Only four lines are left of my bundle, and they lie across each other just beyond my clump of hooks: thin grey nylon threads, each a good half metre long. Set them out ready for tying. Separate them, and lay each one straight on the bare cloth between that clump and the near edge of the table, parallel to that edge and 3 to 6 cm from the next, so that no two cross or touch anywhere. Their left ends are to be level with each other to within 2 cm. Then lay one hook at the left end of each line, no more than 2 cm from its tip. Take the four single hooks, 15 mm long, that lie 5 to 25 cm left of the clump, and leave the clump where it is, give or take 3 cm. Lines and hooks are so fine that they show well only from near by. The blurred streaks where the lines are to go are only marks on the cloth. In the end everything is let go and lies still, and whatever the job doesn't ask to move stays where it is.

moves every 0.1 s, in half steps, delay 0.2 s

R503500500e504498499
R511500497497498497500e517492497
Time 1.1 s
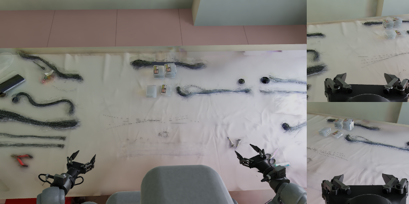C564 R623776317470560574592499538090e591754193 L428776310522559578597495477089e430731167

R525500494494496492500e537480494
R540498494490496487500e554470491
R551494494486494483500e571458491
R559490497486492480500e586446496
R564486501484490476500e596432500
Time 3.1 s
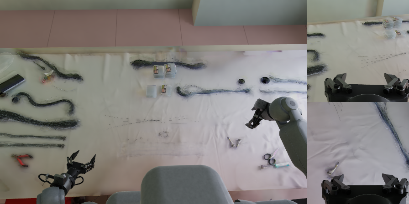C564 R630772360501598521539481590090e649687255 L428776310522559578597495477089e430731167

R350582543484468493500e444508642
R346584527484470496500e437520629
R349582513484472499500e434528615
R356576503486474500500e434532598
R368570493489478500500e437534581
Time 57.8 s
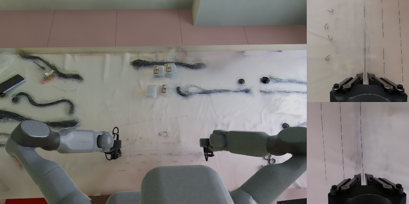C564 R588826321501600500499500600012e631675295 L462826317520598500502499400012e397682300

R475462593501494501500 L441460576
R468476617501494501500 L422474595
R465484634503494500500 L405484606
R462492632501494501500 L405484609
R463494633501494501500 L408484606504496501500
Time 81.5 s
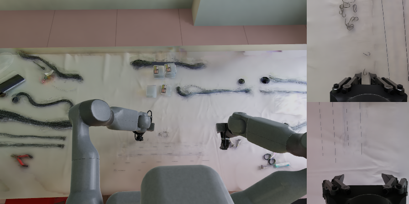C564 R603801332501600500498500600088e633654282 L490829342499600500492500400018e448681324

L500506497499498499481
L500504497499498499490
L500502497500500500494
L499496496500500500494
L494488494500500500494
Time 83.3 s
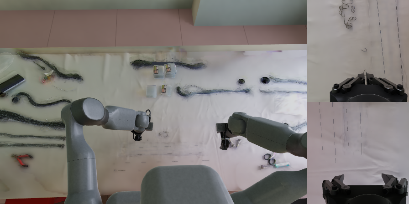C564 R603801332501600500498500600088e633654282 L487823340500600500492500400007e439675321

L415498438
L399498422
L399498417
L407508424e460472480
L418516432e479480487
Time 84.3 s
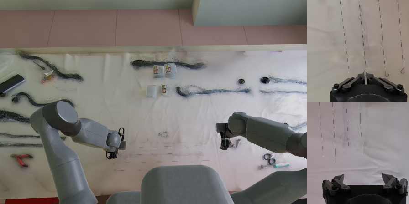C564 R603801332501600500498500600088e633654282 L454828316500600499492499400007e422671316

L496504501500500500513
L497488503500498500510
L501476501
L523466511500488500500
L544462518500478500500
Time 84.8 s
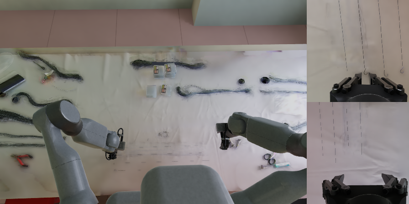C564 R603801332501600500498500600088e633654282 L454827317501600499493500400018e425670317

L584472538501466499500e535494513
L606488549501454499500e555512524
L619496559501452499500
L615500558500450500500
L615500558503452500500
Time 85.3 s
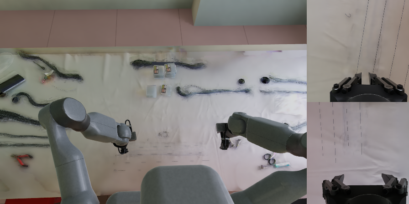C564 R603801332501600500498500600088e633654282 L474821325500600499529499404018e432669319

L609500555503454500500e574526520
L581500541501466499500e565512514
L554500534504480499500
L521504516501490499500
L510502504
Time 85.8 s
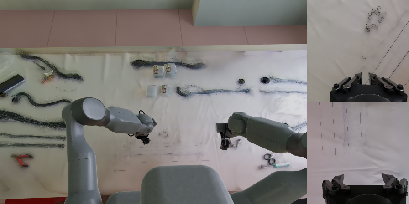C564 R603801332501600500498500600088e633654282 L497821336500600500561500421018e444676323

hold
hold
hold
L508510506
L514518508
L521530510500502503500
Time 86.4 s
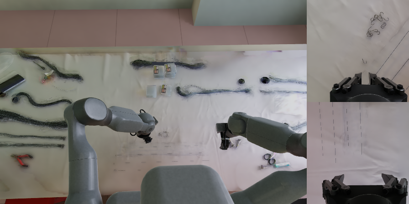C564 R603801332501600500498500600088e633654282 L498822337501600500562499421018e446678323

L525538514
L518532510
L508522506
L503512503
L501508499
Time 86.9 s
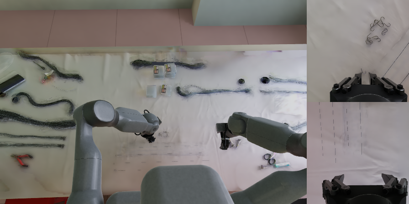C564 R603801332501600500498500600088e633654282 L503828339500600500561500421018e451684324

L500506500
L500508500
L499506499500500500482
L499506499500500500482
L499504499500502500490
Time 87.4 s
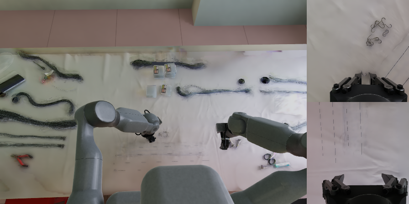C564 R603801332501600500498500600088e633654282 L503830339500600500561500421010e452685324

L499504499500502500492
L494496497500500500492
L493488496500500500492
L489478497
L487470499
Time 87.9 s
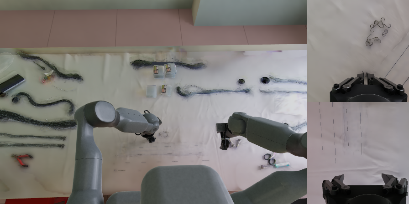C564 R603801332501600500498500600088e633654282 L503829339500600500561500421009e451684324

L490472499
L493478496
L499488496
L500496497
hold
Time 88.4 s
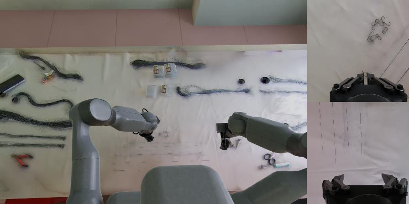C564 R603801332501600500498500600088e633654282 L500823338500600500561500421009e448679323

hold
L480498492500506500492
L462498487500514500492
L418498478499526501492
L388496468499536501492
L368496459499542501492e452446483
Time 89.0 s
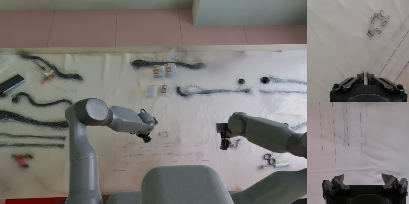C564 R603801332501600500498500600088e633654282 L493823336501600500551500414009e443676322

L368496456499544501492e458446480
L373504458499536504492
L384514461497526503492
L418526469497514500492
L441534480
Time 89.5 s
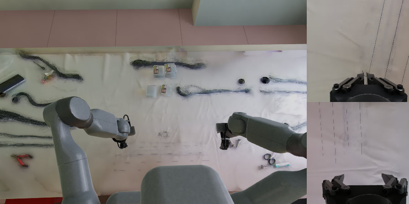C564 R603801332501600500498500600088e633654282 L462823328500600500519500402009e432668319

L472530489
L484520496
L497510503501502501514
L499504501501502501511
L499488499500502500508e486494494
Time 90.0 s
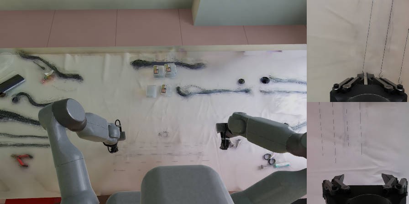C564 R603801332501600500498500600088e633654282 L454829325500600500517500402010e428669318

L499476499e482482490
L494456494500502497510
L490440487501504493510
L479438476500506489525
L472444463500508486520
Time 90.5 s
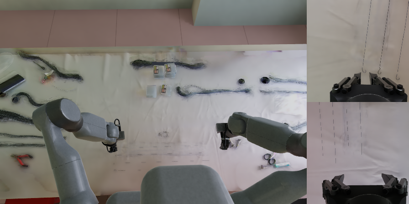C564 R603801332501600500498500600088e633654282 L453821325502600501515500401026e423663314

L467446462500510486532
L467446459500510486523
L469450463501508487531
L469454463501508487521
L479466473501506490519
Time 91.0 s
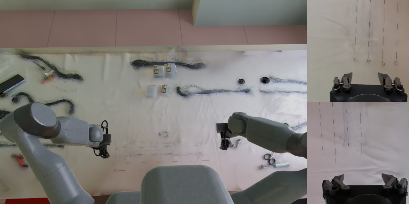C564 R603801332501600500498500600088e633654282 L446807317515599501506500400070e412650302

L483476483500502494510
L493488490499502496505e476498476
L496498496e480504486
hold
hold
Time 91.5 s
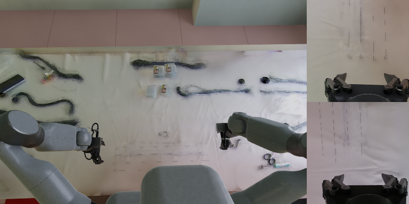C564 R603801332501600500498500600088e633654282 L442802312521598500503500400089e406644294

hold
hold
hold
hold
hold
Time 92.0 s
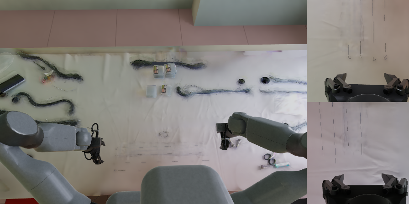C564 R603801332501600500498500600088e633654282 L443802312521598500503500400089e405645294

hold
hold
hold
hold
hold
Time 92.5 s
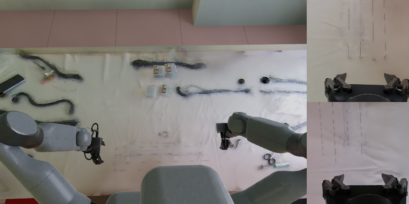C564 R603801332501600500498500600088e633654282 L443802312521598500503500400089e405645294

hold
hold
hold
hold
hold
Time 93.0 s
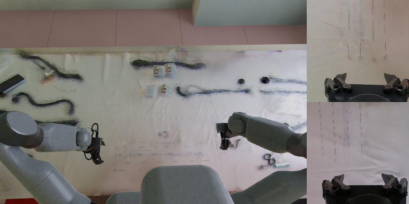C564 R603801332501600500498500600088e633654282 L443802312521598500503500400089e405645294

done
